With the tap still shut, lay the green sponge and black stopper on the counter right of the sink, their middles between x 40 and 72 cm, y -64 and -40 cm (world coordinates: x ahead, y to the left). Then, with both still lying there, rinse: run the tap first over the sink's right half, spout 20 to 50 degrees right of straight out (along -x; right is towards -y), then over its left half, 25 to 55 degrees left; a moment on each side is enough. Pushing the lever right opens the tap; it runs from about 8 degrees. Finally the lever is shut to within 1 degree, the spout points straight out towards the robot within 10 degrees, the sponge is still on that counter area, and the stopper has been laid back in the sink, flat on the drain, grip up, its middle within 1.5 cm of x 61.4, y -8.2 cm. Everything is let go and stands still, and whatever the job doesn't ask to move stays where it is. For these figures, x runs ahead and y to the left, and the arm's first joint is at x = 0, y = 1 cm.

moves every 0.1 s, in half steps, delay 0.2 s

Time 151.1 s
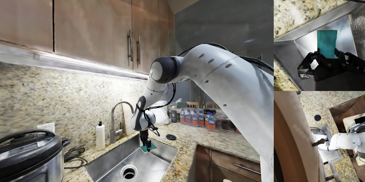C499 R519618431515599500542494409063e543480344

R554422544504510502490
R556456558502508501490
R553472572502506501490
R549482584
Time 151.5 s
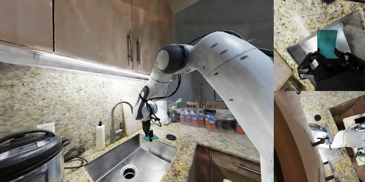C499 R527604437515599500535494406063e548474342

R532490568501500503490
R529494571501500503490
R528496577501502503490
R531494588
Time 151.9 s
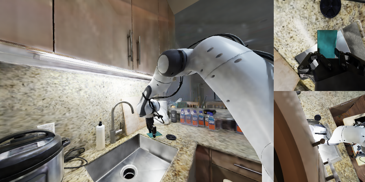C499 R535603445516599499532494406063e550476345

R522494572
R522494574501500507490
R522494579501502507490
R529492589501502507490
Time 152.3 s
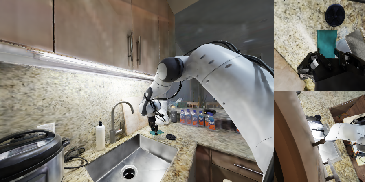C499 R541603455517599499530494405063e552481351

R516492574501500507490
R519496577501500507490
R517500581503500508490
R518500583503500508490
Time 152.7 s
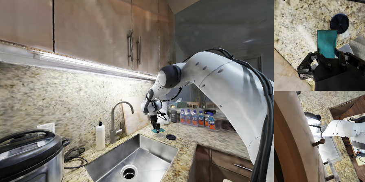C499 R548603464517598498527493404063e554487356

R509500570503498508490
R500512556503498508490
R489522544503496508490
R484526535501496507490
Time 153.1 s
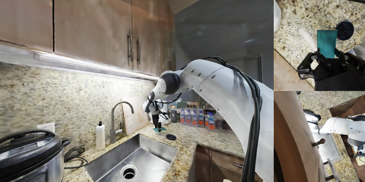C499 R553605473517598498525494403063e555495361

R484524530501496507490
R484514528503496508490
R481508524503496508490
R479506519502496510490
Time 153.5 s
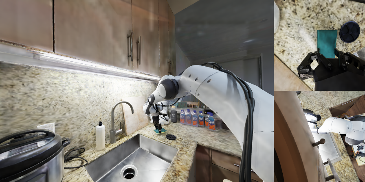C499 R554610475518598498524493403063e556500363

R478506516502496510490
R479506514502496510490
R479508514503494508490
R478502516504494509490
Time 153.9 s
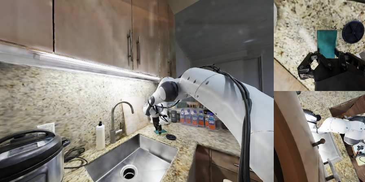C499 R554613475518598497524493403063e556502364

R478498516504494509490
R479498514504494509490
R479498514504494509490
R479498514504494509490
R479498514504494509490
R482498513504496506490
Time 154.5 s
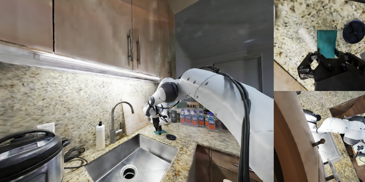C499 R554613476517598497525493403063e556503365

R487496511503498504490
R491496509
R495498504
hold
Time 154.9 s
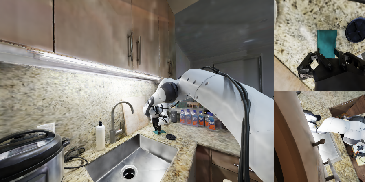C499 R552613477514599498527495404063e556503365

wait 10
R503498499
R503498499
hold
hold
R501500498500500500526
R501502498500500500526
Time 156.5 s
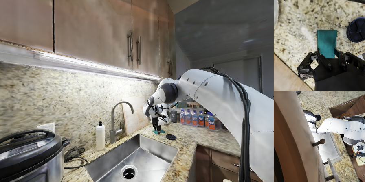C499 R551613478514599499527495404063e556504365

R500482496500502509526
R499462493498502517519
R497428487497504532509
R497400480495504545500
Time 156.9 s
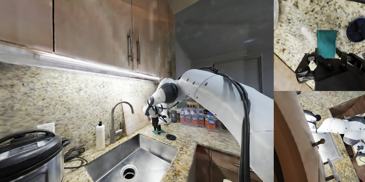C499 R551612478513599499526496403088e557502365

R491382469492504554500
R486374461493502557500
R471378456493502557500
R457386453493502557500
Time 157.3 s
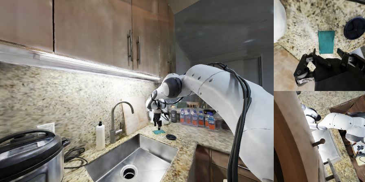C499 R551599479491600499522501402089e564495363

R440394451491500556500
R433402452494500555500
R424406454494500555500
R422408455495502554500
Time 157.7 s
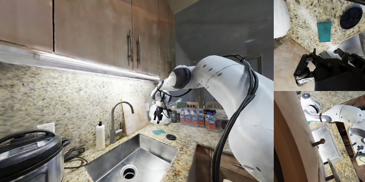C499 R545583476464593497518504402089e571487360

R420408454495502554500
R420408454495502554500
R420408454497502555500
R420408454497502555500
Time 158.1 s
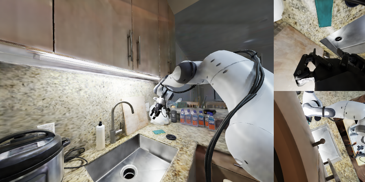C499 R533570473440580497513506401089e576483357

R422408455498502553500
R422406455498502553500
R424406454498502553500
R426408455499502551500
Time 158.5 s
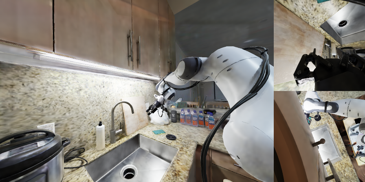C499 R519556469418558498507506400089e579479354

R441422458499500542500
R452434462500500536500
R472456467500500522500
R488470471503498513500
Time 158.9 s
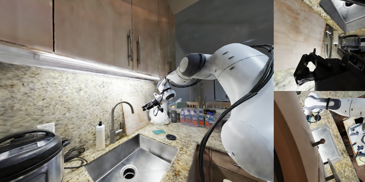C499 R509546467408539500503505400089e580477353

R498480474504498506500
R501482476503496504500
R500484478
R500486478
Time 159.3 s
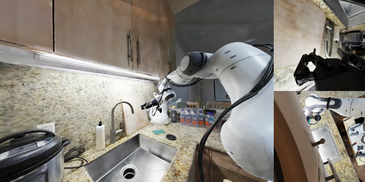C499 R508545466407536500502505400089e581477352

R500488482
R502492487
R502496492
hold
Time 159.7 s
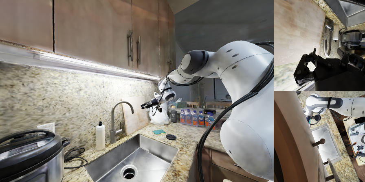C499 R508543464406535499504506400089e581476351

hold
hold
R498502504
R500502504
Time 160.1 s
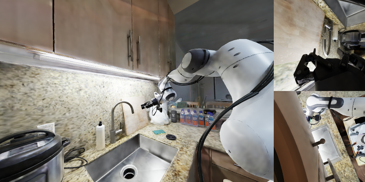C499 R508543463406535499504506400088e581475350

R500502504
R500502504
R500502504
R500502504
R500502504
R500502504
R500502504
R500502504
R500502504
R500502504
R500502504
R485506503500502500493
R471512503500502500493
R443522502500502500484
R419530504502504501490
R405536505502504501480
R400540507502504501488
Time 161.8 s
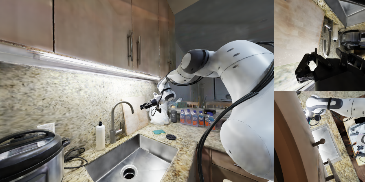C499 R503545463406535498504506400071e580476351

R419532508502504501490
R431526512
R439522514
R457516509502504501489
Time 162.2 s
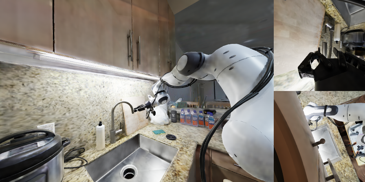C499 R490550462406534498504506400059e576478354

R469512504500504500489
R491504486500508500477
R507500472498510499485
R519500442496514498487
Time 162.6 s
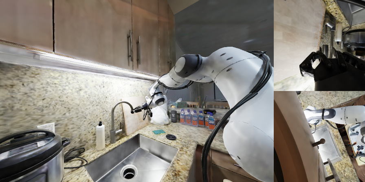C499 R485552462406533499503505400041e574479354

R525498412495518497500
R525496412496516495500
R521496394496516494500
R516496389495516493500
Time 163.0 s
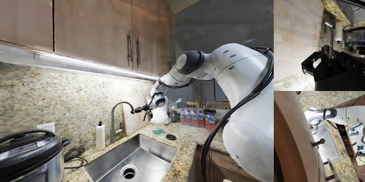C499 R486553457405531504497503400033e574475350

R514498390495516493500
R514500411496512494500
R512500421497510492500
R511500431498510495500
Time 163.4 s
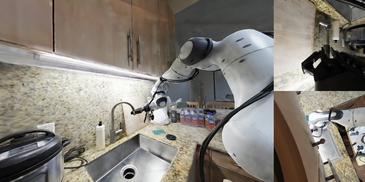C499 R487552446405532508491500400033e574467342

R508500437498510495500
R508500441498510495500
R507500447498508495500
R509500457499506493500
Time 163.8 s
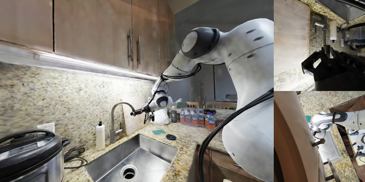C499 R487552440406532511488498401033e573463336

R508500462501506494500
R508500463500506496500
R506500462500508496500
R506500462500508496500
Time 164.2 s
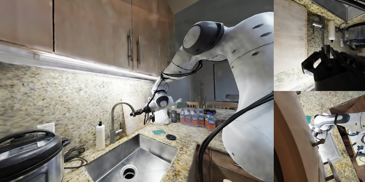C499 R486552436406532512487497401033e573461333

R506500467501506494500
R507502470501504494500
R507500477501504494500
R508500480501504494500
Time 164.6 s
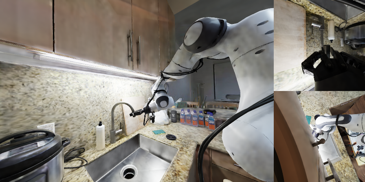C499 R486552434406532513485497401033e572460331

R509500482501504494500
R509500482501504494500
R506500483
R505500487
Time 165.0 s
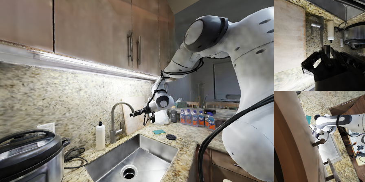C499 R486552433407533514484497401033e572459330

R504500493
hold
hold
R500500504
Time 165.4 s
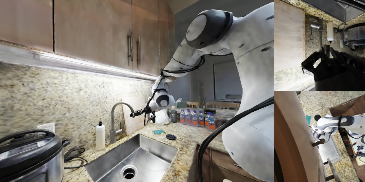C499 R487552431408535515483498401033e572458327

R500500504
R499500506
R499500506
R498500504
R498500504
R498500504
R498500504
R498500504
R498500504
R498500504
R498500504
R498500504
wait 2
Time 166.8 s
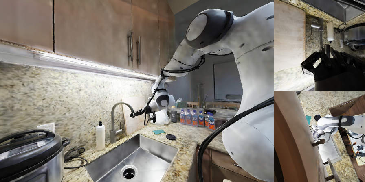C499 R487552431407535515483498401033e572458328

hold
hold
hold
hold
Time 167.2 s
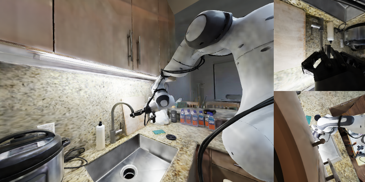C499 R487552432407534515483498401033e572458328

R518494496
R536488491
R564486494501500503495
R588488496501500503495
R581492492
R555516506501498498487
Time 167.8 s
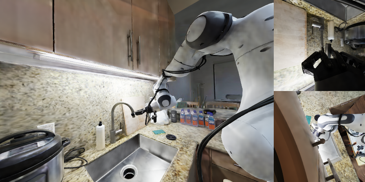C499 R492550433406531516483497402028e573458328

R525538522502496501487
R501558537501494503489
R493556535501494503500
R484564548500494504486
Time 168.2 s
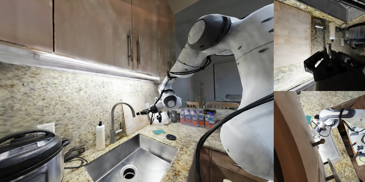C499 R500552437406529517482498402015e576460331

R476568555502494505486
R468570562502494505489
R471556548503496504500
R451552538
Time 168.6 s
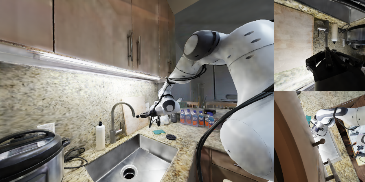C499 R498561444405525516483498402000e577466341

R434546529
R417544527
R430536523
R425536520
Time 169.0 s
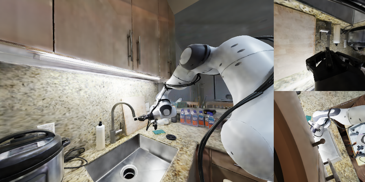C499 R489568448404523514485499401000e576474349

R420536520
R411538520
R426532516
R422534516
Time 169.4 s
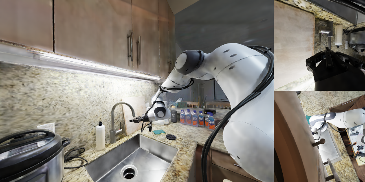C499 R480571449404523514486499401000e572478353

R419536517
R411538520
R429532515
R424532517
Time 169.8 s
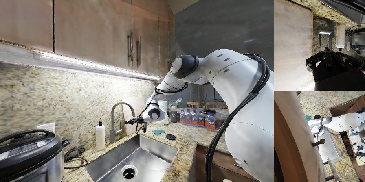C499 R469575451404523514486499401000e567483356

R421530518
R430526518
R434524515
R441522515
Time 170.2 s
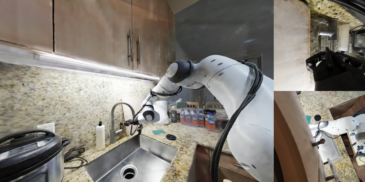C499 R458578452404523513486499401000e562489359

R460520517
R474516520
R496514525
R509512527
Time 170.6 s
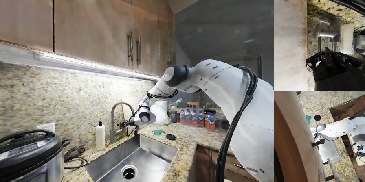C499 R453580453404523514486500401000e560492361

R514512525
R513510518
R511510513
R511508513
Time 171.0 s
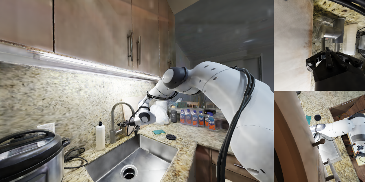C499 R455581456404523515484500401000e560494361

R513506514
R517506515
R515506514
R511504510495496497500
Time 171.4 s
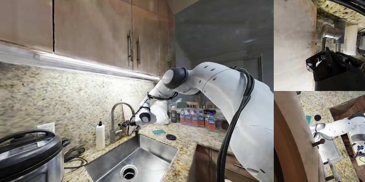C499 R457581458404523516483501401000e560494362

R506504505495496497500
R503504504495498497500
R501504503495498497500
R502504501495498497500
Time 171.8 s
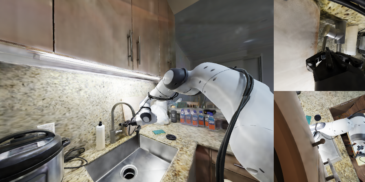C499 R458581459404523516484501401000e560495362

hold
hold
hold
R496502498
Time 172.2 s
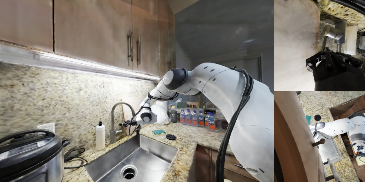C499 R458582459404524515484499401000e560495362

R496502498
R496502498
R496502498
R496502498
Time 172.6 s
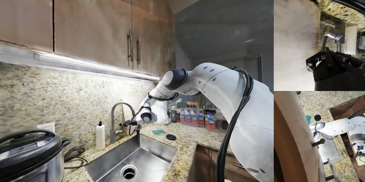C499 R458582459404524515485499401000e560495362

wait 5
R513496489
R524492479
R551484470
R576472461
R573468463
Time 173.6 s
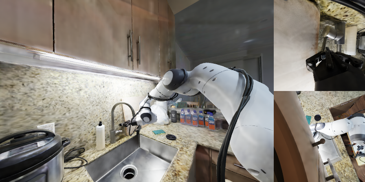C499 R459583459404524514485498401000e561494362

R584458464503500499514
R589456462504498500513
R596454462505498498511
R577462463
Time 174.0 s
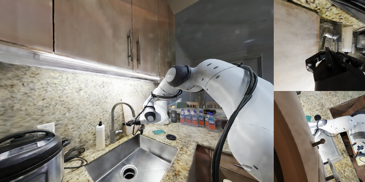C499 R470579458404524515484497401013e566489360

R582462463
R584462460
R593458460
R578464461
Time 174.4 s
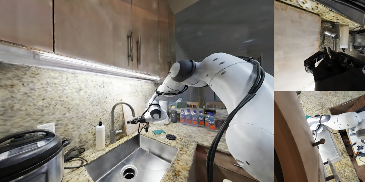C499 R481575457404524515484498401014e570483357

R580458458503498499509
R579452451501498498509
R586448447502498496507
R569454452
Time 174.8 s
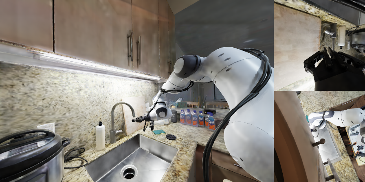C499 R491571456404524515484499401023e574479354

R556434425498500495519
R542416396496500491519
R524398366494500486533
R517418383496500487524
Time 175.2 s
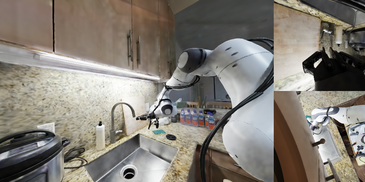C499 R499562450404526515484499401040e576470344

R509414372497502485515
R480448395497502485506
R450474414497502487500
R446494439497504487500
